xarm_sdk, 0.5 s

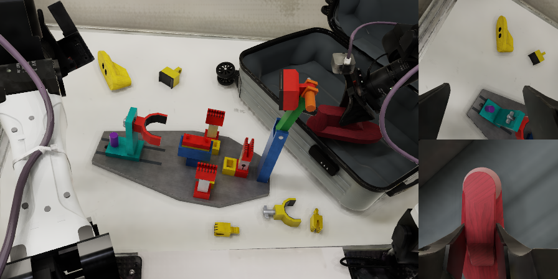R 329 -252 113, 10 61 -79, 99 -15 1, 31. L 290 366 266, 90 16 -41, 33 -87 37, 86. Camera -252 190 710, 63 -15 -76, -8 -99 13
right.set_servo_cartesian([329.2, -251.6, 113.5, 179.4, -38.2, 81.7])
right.set_gripper_position(304)
left.set_servo_cartesian([290.1, 366.4, 266.1, 137.9, -56.9, 57.6])
left.set_gripper_position(846)

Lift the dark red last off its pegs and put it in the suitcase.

right.set_servo_cartesian([324.2, -247.8, 74.0, 180.4, -40.0, 81.1])
right.set_gripper_position(0)
left.set_servo_cartesian([290.1, 366.4, 266.0, 137.9, -56.9, 57.6])
